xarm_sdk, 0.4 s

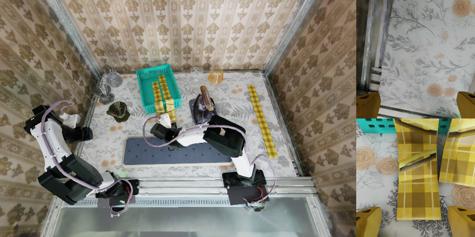R 305 67 19, 74 19 -65, 24 -97 0, 64. L 203 444 157, 19 3 -98, 18 -98 1, 70. Camera -124 1 852, 50 -1 -87, -7 -100 -3
right.set_servo_cartesian([304.9, 66.8, 18.7, -180.0, -49.5, 14.1])
right.set_gripper_position(581)
left.set_servo_cartesian([202.8, 444.4, 157.0, 179.6, -11.1, 10.4])
left.set_gripper_position(637)

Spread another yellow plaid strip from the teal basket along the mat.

right.set_servo_cartesian([304.3, 64.8, 12.0, -181.1, -48.6, 14.8])
right.set_gripper_position(586)
left.set_servo_cartesian([202.9, 444.2, 157.0, 179.5, -11.1, 10.3])
left.set_gripper_position(647)
